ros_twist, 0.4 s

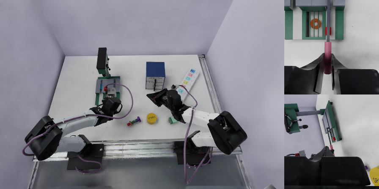R 288 -70 145, 77 53 -36, -24 -29 -93, 0. L 254 163 70, 77 2 -64, 1 -100 -2, 15. Camera -184 -2 954, 51 -2 -86, -3 -100 1

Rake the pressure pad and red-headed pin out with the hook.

right_twist: {linear: {x: 0.000, y: 0.000, z: 0.000}, angular: {x: 0.00, y: 0.00, z: 0.00}}
right_gripper: {position: 0.000}
left_twist: {linear: {x: -0.006, y: -0.001, z: 0.000}, angular: {x: -0.01, y: 0.00, z: 0.00}}
left_gripper: {position: 0.000}
